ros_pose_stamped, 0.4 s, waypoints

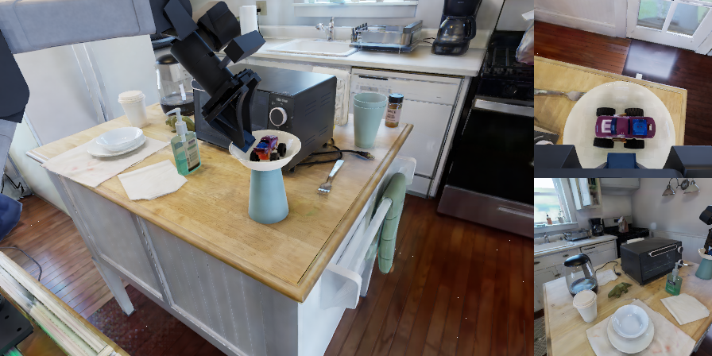R 429 -230 173, 13 -66 -74, -98 -18 -1, 29. Camera 7 -555 423, 70 46 -54, 52 -85 -5
pose: {position: {x: 0.4291, y: -0.2301, z: 0.1733}, orientation: {x: 0.717, y: -0.597, z: 0.278, w: 0.227}}
gripper: {position: 0.0285}

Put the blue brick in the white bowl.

pose: {position: {x: 0.4291, y: -0.2301, z: 0.1713}, orientation: {x: 0.718, y: -0.595, z: 0.282, w: 0.225}}
gripper: {position: 0.0438}
